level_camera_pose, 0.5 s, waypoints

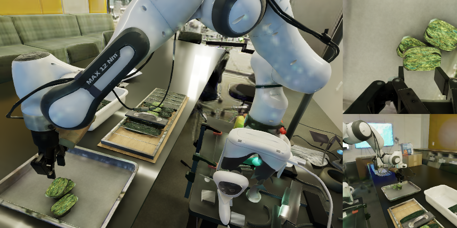R -294 479 420, -3 100 0, -5 0 -100, 48. Camera 586, 6 50 86, 99 -12 0
R426620355497600500495500400048

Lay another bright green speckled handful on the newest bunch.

R425623352499600501497501400048
